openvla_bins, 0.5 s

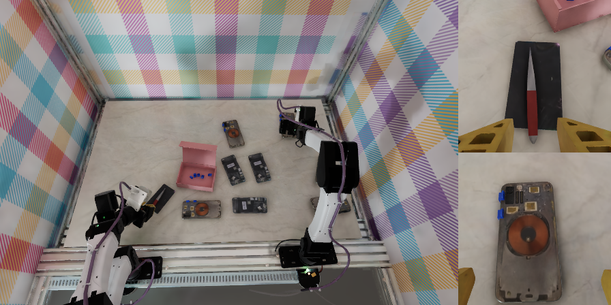R 296 -117 1128, 2 -23 97, 100 8 -1, 92. L -303 194 928, 33 -14 93, 87 42 -24, 31. Camera 965, 2 -52 -86

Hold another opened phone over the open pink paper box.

128 128 128 129 128 128 254 128 128 128 128 128 128 87
